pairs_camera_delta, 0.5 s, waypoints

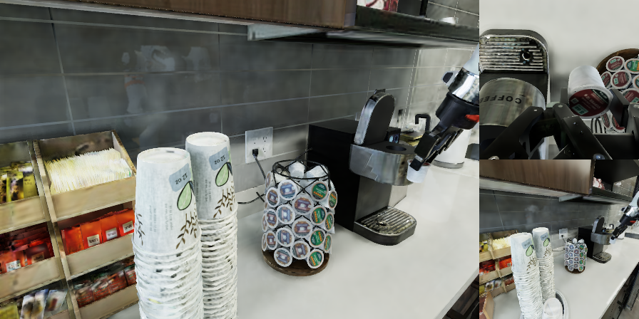R 429 8 663, -20 79 58, -83 18 -53, 47. Camera 528, -1 -95 -31

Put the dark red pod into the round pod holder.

position x=+13 y=-79 z=+60 rotation rx=-1.6 ry=+0.3 rz=-1.2 grip=-10
